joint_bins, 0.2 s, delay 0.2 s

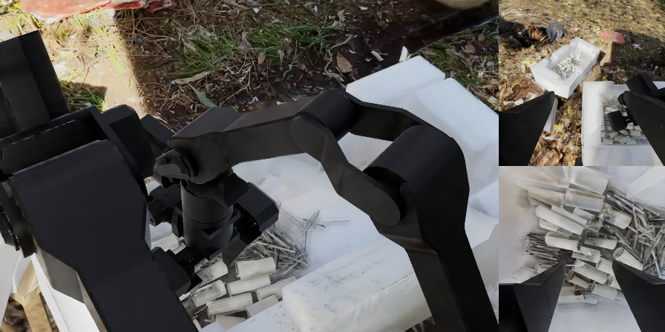R joints 18 122 80 -46 1 5, 375 -29 57, 6 0 -100, 23 -97 1, 57. L joints 0 69 75 -45 0 -1, 350 154 364, 77 1 -64, 2 -100 1, 86. Camera -127 209 850, 59 -35 -73, -51 -86 0

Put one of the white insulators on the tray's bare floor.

127 131 128 131 128 128 169 128 128 128 128 128 128 255
